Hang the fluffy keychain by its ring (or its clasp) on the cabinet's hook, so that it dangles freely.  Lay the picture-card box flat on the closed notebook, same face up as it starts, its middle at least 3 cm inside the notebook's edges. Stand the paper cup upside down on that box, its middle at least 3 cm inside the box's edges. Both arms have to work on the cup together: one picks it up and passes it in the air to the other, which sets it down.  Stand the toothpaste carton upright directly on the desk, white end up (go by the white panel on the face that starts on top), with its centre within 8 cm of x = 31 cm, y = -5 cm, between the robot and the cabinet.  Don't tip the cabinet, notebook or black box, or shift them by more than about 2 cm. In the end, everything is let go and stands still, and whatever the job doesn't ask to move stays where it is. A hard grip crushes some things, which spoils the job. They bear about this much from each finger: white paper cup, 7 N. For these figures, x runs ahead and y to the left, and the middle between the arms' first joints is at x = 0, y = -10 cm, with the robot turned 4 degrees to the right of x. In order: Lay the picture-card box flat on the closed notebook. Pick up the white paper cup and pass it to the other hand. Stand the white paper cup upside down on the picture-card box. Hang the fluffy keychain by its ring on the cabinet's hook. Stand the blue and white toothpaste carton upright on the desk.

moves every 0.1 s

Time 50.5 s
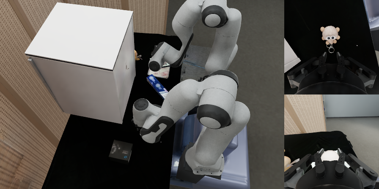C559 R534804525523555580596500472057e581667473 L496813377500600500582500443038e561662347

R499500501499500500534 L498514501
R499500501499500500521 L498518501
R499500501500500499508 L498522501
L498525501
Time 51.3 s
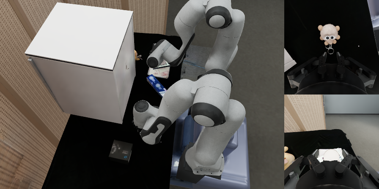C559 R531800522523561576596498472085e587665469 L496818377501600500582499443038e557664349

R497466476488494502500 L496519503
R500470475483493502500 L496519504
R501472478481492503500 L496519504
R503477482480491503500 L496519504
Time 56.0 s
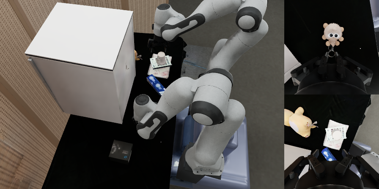C559 R524779505497600494600503506085e620661461 L496814383498600494582498443026e560663350

L518420518481500516490
L512424517480504519490
L505428517481508520490
L497436517483512520490
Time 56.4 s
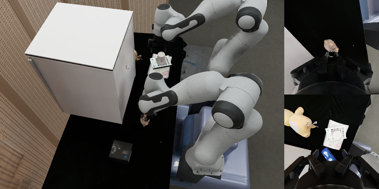C559 R524779505497600494600503506085e620661461 L500795392482596478577500436026e578661345

L491443517485515520490
L487448517486516519490
L485450517487517519490
L484449517487517520490
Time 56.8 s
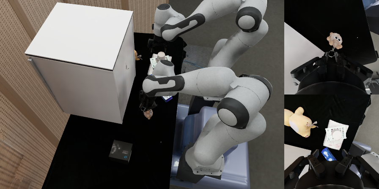C559 R524779505497600494600503506085e620661461 L497783402464589473562501421026e583661344

L484446517488518520490
L486443518489518521490
L487441518490519521490
L489438518491520520490
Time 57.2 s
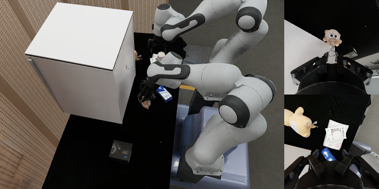C559 R524779505497600494600503506085e620661461 L494773413446581476543502410026e586661344

L491436518491521520490
L493433518493522519490
L494432519494523519490
L497431520496524518490
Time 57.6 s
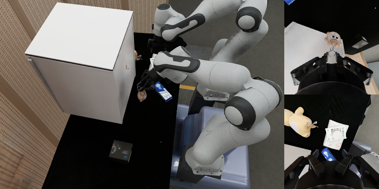C559 R524779505497600494600503506085e620661461 L493759423432572487519501402026e591662341

L499431520498525518490
L499432520499525517490
L498433520499525517490
L494447511500518513490
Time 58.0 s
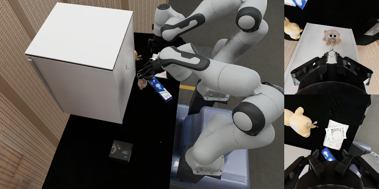C559 R524779505497600494600503506085e620661461 L493745434424564507492501400026e596663337

L491461502500511510490
L489473496500506508490
L489479494500504507490
L489481494500503507490
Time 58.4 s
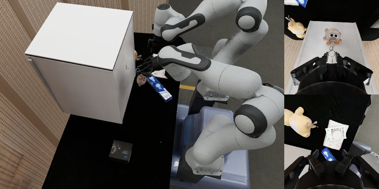C559 R524779505497600494600503506085e620661461 L491740437422562514483501401026e597663336

L488481495500503506490
L486482496500502506490
L487483495500502506490
L488485495500501505490
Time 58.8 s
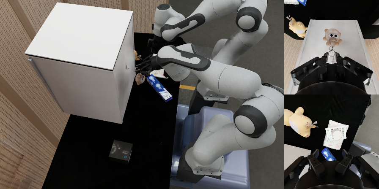C559 R524779505497600494600503506085e620661461 L490739438422560516481501402026e596663336

L490487494500500505490
L491488494500500504490
L491488494500500504490
L491488493500499504490
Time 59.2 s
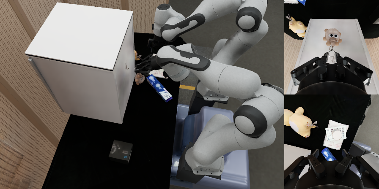C559 R524779505497600494600503506085e620661461 L489738437421560516480500402026e596663336

L493490494500499504490
L496492495500499503490
L500495497
L502497497
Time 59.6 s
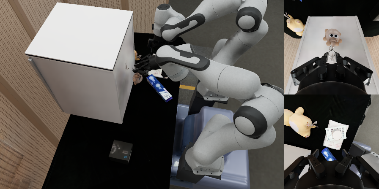C559 R524779505497600494600503506085e620661461 L487736437420558516480499402026e596663336

L502498498
L502498497
L502498497
L502498497
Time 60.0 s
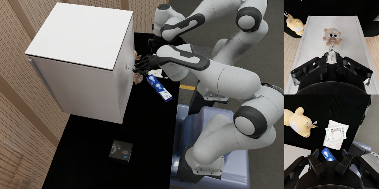C559 R524779505497600494600503506085e620661461 L487736437420558516480500402026e596663336

L503498498
L503498498
L503499499
L503500499
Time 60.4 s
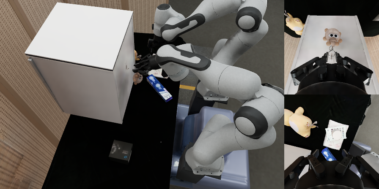C559 R524779505497600494600503506085e620661461 L487735436420557515481500402026e596663335

L503501499
L502502499
L501502498
L501502498
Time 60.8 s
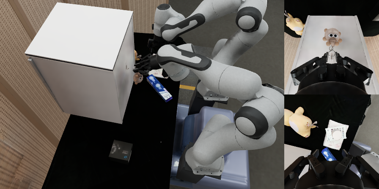C559 R524779505497600494600503506085e620661461 L487735436419557515481500402026e597663335

hold
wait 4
L493500503
L487499504
L482499506
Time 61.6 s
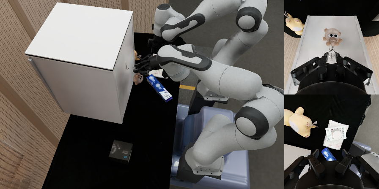C559 R524779505497600494600503506085e620661461 L487735436419557515481499402026e597663335

L481499507
L479500508
L479502510
L479504511
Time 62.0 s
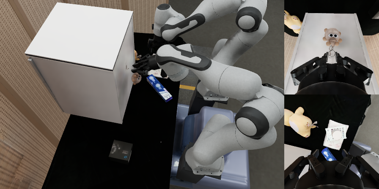C559 R524779505497600494600503506085e620661461 L485734435418556514482499402026e597663335

L478506513
L478507513501501497490
L480507514501502497490
L481507514501502497490
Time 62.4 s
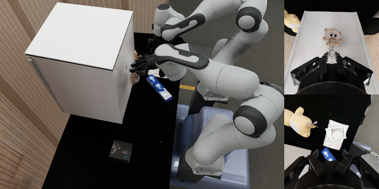C559 R524779505497600494600503506085e620661461 L482734435418556514482499402026e595663337

L483506513501502497490
L485506513501502498490
L486506512
L487506512501502498490
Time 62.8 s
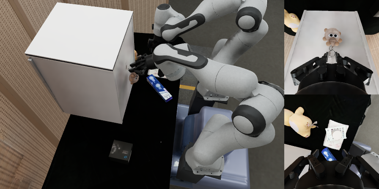C559 R524779505497600494600503506085e620661461 L481734435418556514482499402026e594662337

L487506512500502497490
L487506512500502497490
L488507510
L491508508
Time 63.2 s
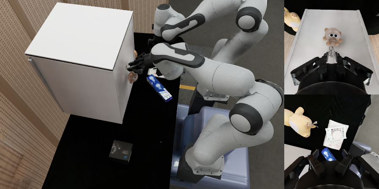C559 R524779505497600494600503506085e620661461 L479734437419557515482501402026e592662339

L495506505
L499503502
hold
hold
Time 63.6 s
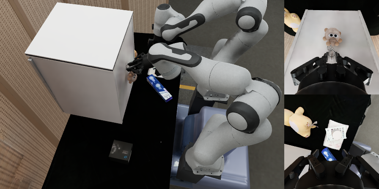C559 R524779505497600494600503506085e620661461 L478735438420558516481500402026e590662340

hold
hold
hold
hold
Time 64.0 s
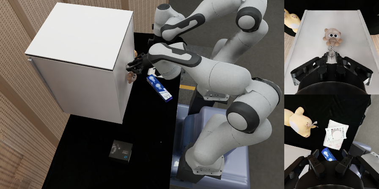C559 R524779505497600494600503506085e620661461 L478735438420558516480499402026e590662340

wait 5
L499501500
L498502500
L498505500
L499508500
L498510500
L498512499
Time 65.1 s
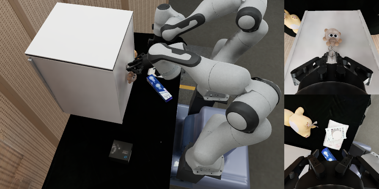C559 R524779505497600494600503506085e620661461 L478736439420558516479499402026e590661340

L498512498
L498510497
L498509497502498500490
L498509497502497500490
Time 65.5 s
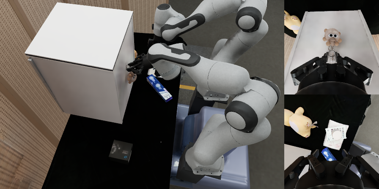C559 R524779505497600494600503506085e620661460 L478737439420558517479499402026e589661341

L498508496502497500490
L498508496
L498507496
L498506496
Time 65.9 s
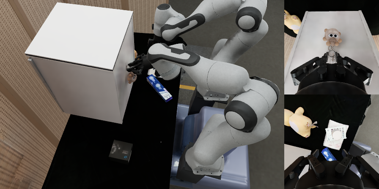C559 R524779505497600494600503506085e620661460 L478738439420558517479500402026e589661341

L498506495
L498505495
L498504495
L498503495
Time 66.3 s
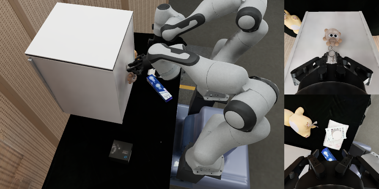C559 R524779505497600494600503506085e620661460 L478739439420558517480500402026e588661341

L498502495
L498501495
L498501495
L498501495
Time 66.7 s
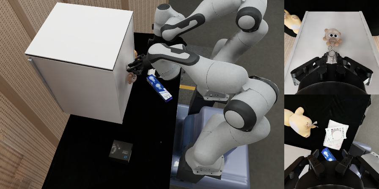C559 R524779505497600494600503506085e620661460 L478739439420558516480500402026e588661342

L498501495
L498501495
L498501495
L498501495
L498501495
L498501495499499500524
